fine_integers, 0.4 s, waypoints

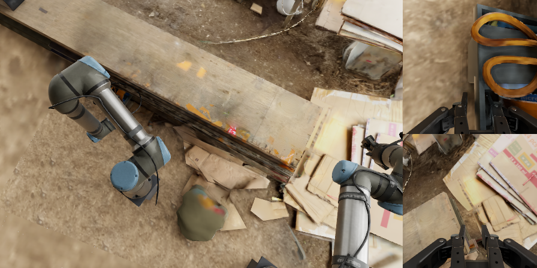R 633 -349 580, 39 10 -91, -33 -91 -24, 33. L 279 866 53, 19 36 -91, 96 11 24, 32. Camera 51 23 1545, 25 18 -95, 59 -81 0
63293,-34867,57953,-28591,5633,-5584,3250,27907,86617,5282,-19401,-22650,-6229,3235

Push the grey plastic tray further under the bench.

63294,-34885,57968,-28591,5625,-5575,3212,26660,84340,11295,-19388,-22625,-6246,3173
